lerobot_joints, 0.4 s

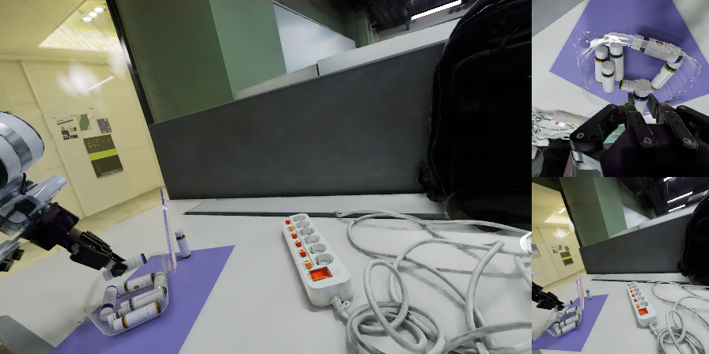R joints 25 13 12 -147 -78 148 135, 384 213 95, 43 -29 -85, 47 88 -6, 22. Camera 150 -324 323, 82 52 -23, 48 -85 -22
{"j1.pos": 24.8, "j2.pos": 13.2, "j3.pos": 12.3, "j4.pos": -147.2, "j5.pos": -78.2, "j6.pos": 147.9, "j7.pos": 135.2, "grip.pos": 27}

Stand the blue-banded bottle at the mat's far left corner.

{"j1.pos": 28.5, "j2.pos": 16.5, "j3.pos": 15.4, "j4.pos": -137.9, "j5.pos": -72.3, "j6.pos": 134.7, "j7.pos": 118.4, "grip.pos": 0}
